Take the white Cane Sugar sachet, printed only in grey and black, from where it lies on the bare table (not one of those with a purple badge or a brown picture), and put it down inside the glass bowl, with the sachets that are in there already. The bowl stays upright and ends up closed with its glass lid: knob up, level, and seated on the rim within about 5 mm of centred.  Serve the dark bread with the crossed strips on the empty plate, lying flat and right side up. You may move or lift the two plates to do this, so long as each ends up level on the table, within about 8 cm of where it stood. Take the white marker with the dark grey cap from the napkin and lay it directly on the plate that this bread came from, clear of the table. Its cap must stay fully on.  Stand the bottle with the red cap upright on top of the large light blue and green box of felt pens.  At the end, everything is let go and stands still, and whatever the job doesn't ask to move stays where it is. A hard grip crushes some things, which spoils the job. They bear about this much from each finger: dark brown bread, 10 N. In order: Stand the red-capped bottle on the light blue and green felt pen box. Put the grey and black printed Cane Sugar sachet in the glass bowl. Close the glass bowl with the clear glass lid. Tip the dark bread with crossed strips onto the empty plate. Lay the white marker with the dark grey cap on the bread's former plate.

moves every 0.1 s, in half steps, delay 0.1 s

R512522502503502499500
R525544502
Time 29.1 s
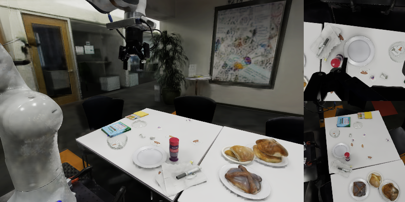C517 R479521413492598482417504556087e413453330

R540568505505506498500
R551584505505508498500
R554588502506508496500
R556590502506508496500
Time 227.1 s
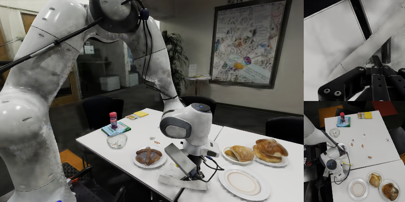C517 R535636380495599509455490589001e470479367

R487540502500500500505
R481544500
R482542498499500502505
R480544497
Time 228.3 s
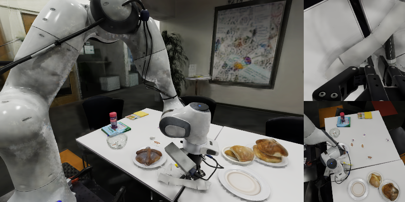C517 R536636382497599510455490589017e470479367

R470552500499498504505
R470552500
R471552499
R472552497
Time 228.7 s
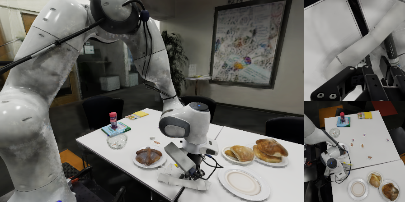C517 R536636383497599510455490589022e470479368

R472552497
R472552497
R472552497
R472552497
R472552497
R472552497
R472552497
R472552497
R472552497
R472552497
R472552497
R472552497
R472552497
R472552497
R472552497
R472552497
R480538497
R488524498
R492508499
R498492499
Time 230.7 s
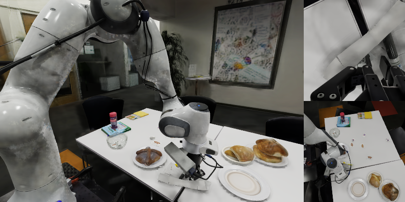C517 R536636383497599510455490589022e470479368

R497476501
R497462501
R495450509499492504507
R494440517499486502507
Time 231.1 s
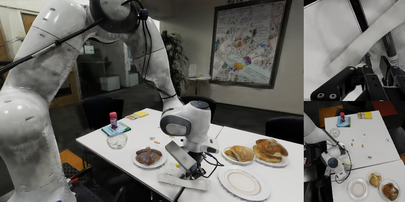C517 R537634383497600508454491589023e469478369

R493448533498474499505
R492460544496464499500
R488474534496470499500
R490484530496470501500
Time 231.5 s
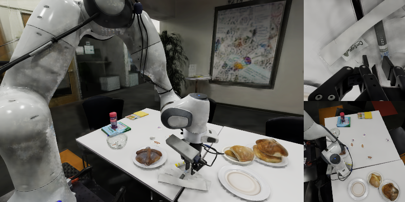C517 R537629388498600506444494582030e465476369

R492488525496470501500
R497488522496470499500
R498490518496474499500
R497492514496476499500
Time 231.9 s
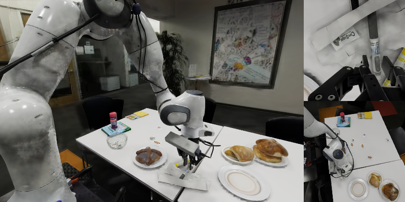C517 R537628393499600503434497575030e464476372

R499492510496476501500
R501494511496476501500
R502494511496476501500
R501496511497478501500
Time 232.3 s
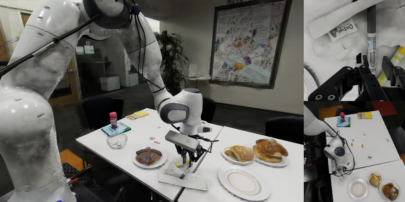C517 R537627396500600501427500568030e463476373

R500498506497484501500
R498500499499488502500
R499500496499492502500
R500500494499492502500
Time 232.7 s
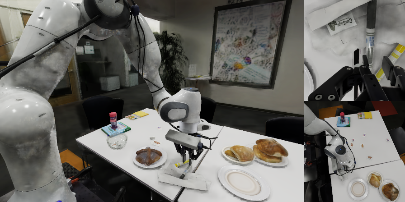C517 R537627398501600500423501564030e462476374

R500500494499494502500
R499500496499494502500
R499500496
hold
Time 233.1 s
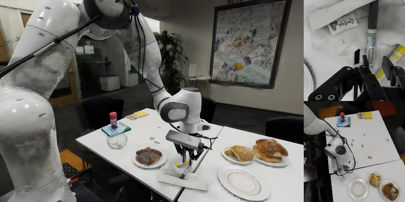C517 R537627397501600500422501562030e463476374

hold
hold
hold
hold
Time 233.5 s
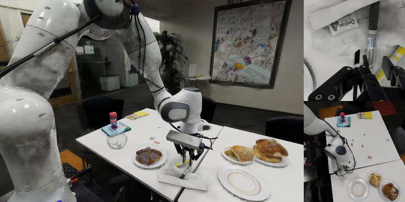C517 R537627397500600500421500562030e463476374

R496514499500496500500
R495524496500492500500
R495526496500492500500
R497530497502492501500
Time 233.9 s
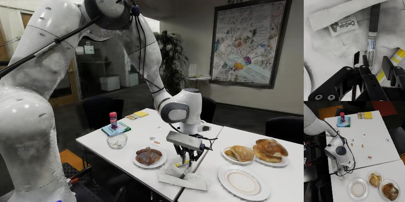C517 R536628396499600499420500560030e463477374

R502528501503494499500
R505524504503496497500
R507522504504498495500
R509522505504500495500
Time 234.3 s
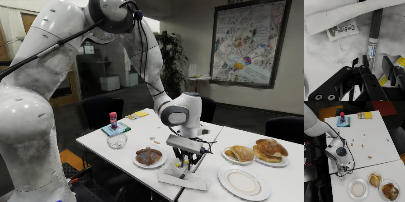C517 R535632395498600498417499556030e465479375

R509518505506502496500
R509518505506502496500
R508518507506502496500
R508516507506504496500
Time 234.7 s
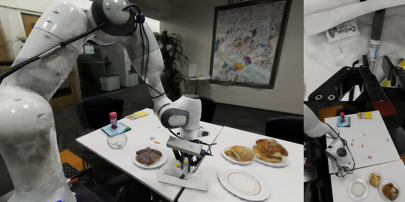C517 R535634395498600497417500556030e466480376

R508512509506504496470
R508508509506504496470
R508504509506504496473
R508502507506504496484
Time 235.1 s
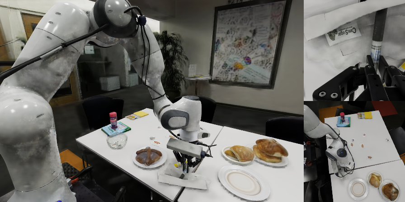C517 R535635395498600497417500556015e467481376

R505502504506502496486
R504502501503502497486
R500502500501500498486
R496502499
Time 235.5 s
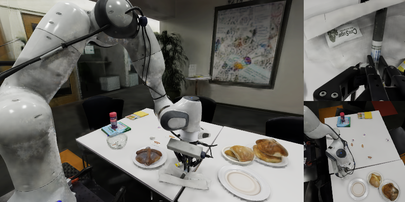C517 R537635396500600500418500557014e467481375

R494502498
R494502498
R494500498
R494500498
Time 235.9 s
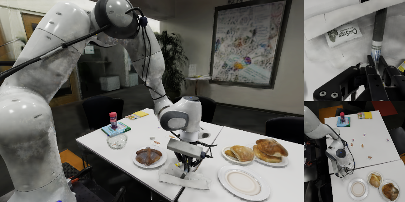C517 R537636396500600500418500557014e467481375

R494500498
R494500498
R494500498
R494500498
R496500499
R496500499
R496500499
R499492504
R504484508
R506474513
R511464518
R516454522
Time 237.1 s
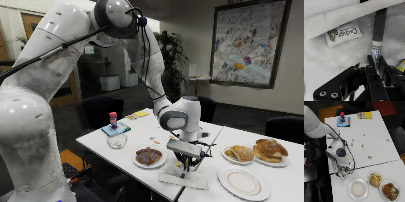C517 R537635397501600500417501556014e467481376

R519444524
R518450517
R514460509
R510472501
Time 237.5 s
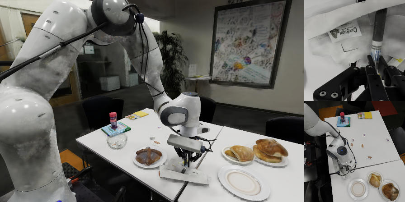C517 R538631400501600500417501555014e465480376

R509478499
R508482501
R506488502
R501494503
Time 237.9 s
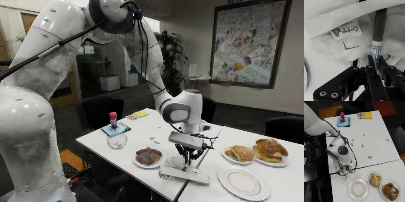C517 R539629400500600500417500556014e464478375

hold
hold
hold
hold
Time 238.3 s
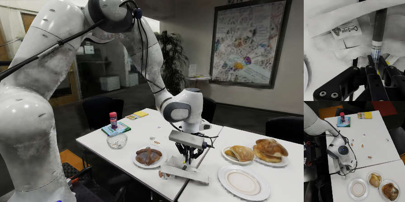C517 R539628400500600500418500557014e464478375

hold
R493502502503490499490
R486502504503482499490
R480502508505472498490
R476500509505468498490
R474498508508466496490
R477494505508464494490
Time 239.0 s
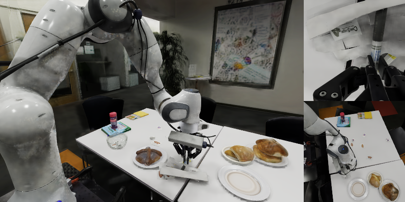C517 R536629402499600500412499547014e464478375

R478494503511464493490
R477492500511464493490
R477492500511464493490
R477492500510464495490
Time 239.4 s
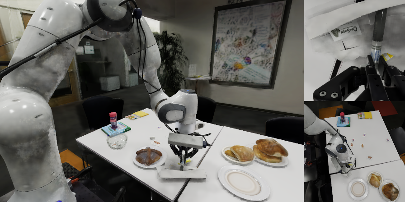C517 R533629403499600503405498532014e464477373

R477492500510464495490
R477492499510464495490
R477494499511466493490
R478494497511466493490
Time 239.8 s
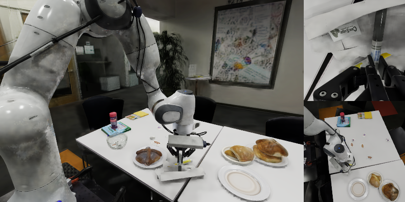C517 R529629403498600506401497516014e464475370

R480498497513470494490
R484502497515476494490
R492506497516484495490
R496510499517492493490
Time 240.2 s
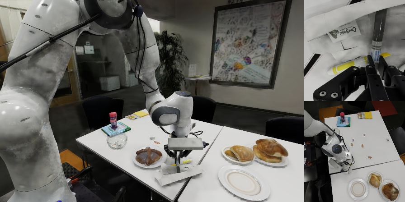C517 R526630404498599510400497502014e465474366

R501508498515496494490
R503514499515498494490
R504518501515498494490
R506518502513498494490
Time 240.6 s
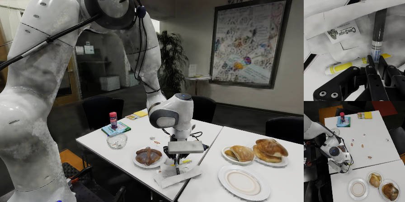C517 R525630403497599516400497500014e468474363

R506516500508500494490
R506512500506500496490
R506510502504500495490
R506508502504500495490
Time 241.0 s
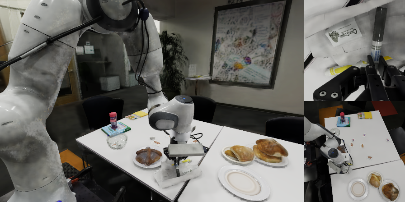C517 R525631403498598519400498499014e469475361

R506508502504500495490
R504508499
R503508499
R501508498
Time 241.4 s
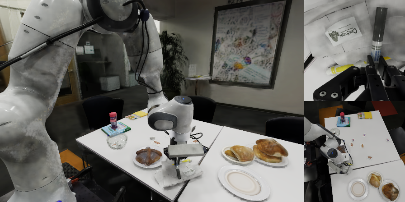C517 R525632404499598520400499500014e470475360

R501506498
R501504498
hold
hold
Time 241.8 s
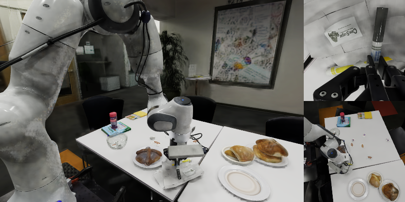C517 R526632404500598520400500499014e470476360

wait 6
R499502496
R499502491
R500502487497500501490
R499502485
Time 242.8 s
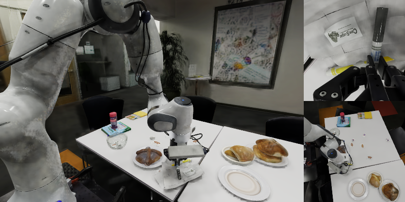C517 R526632403500598520400500499014e471476360

R498504480496500501490
R497504478
R497504478496498501514
R494504481496498501510
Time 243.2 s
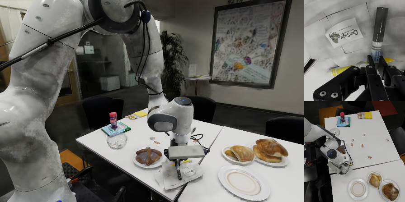C517 R526632403500598520400500500014e471476360

R493504483496498501510
R495500490
R496494499
R497490501
